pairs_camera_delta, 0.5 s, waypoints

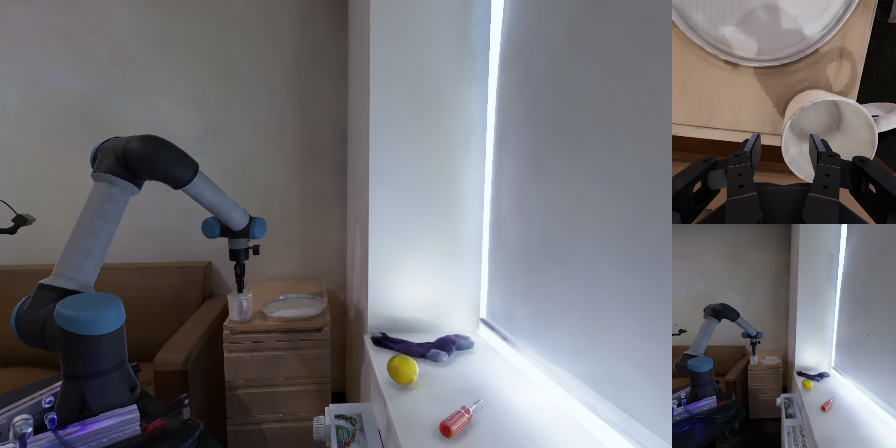R -368 243 1391, 2 99 11, 18 11 -98, 44. Camera 500, -1 -99 -11

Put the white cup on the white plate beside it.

position x=+0 y=+35 z=+3 rotation rx=-0.3 ry=-0.1 rz=+0.6 grip=-40
